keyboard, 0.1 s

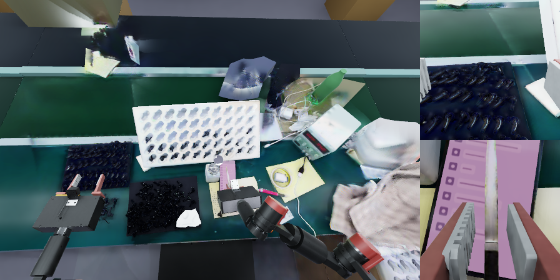R 122 746 92, -7 88 48, 99 0 14, 19. L -377 606 97, -3 37 93, 100 3 2, 70. Base. Head 0 54. Camera 784, 4 93 38, 100 -5 0

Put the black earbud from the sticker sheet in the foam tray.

R> r6
